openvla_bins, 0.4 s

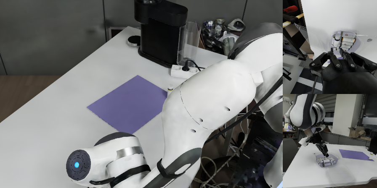R -46 269 1026, 29 31 91, -95 -3 31, 34. Camera 962, 0 -76 -65

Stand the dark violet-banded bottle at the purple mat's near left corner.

132 141 148 128 130 130 97
